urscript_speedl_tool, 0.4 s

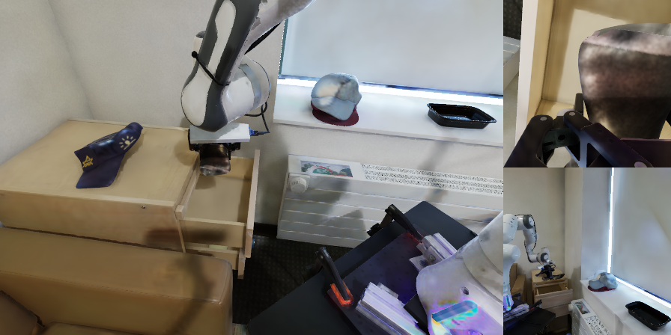R -80 443 580, -4 99 15, -99 -2 -13, 79. Camera 485, 4 63 77, 100 -6 0

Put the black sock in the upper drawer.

speedl(in_tool([0.033, -0.015, 0.112, 0.03, 0.02, 0.21]), a=5)
rq_move(144)
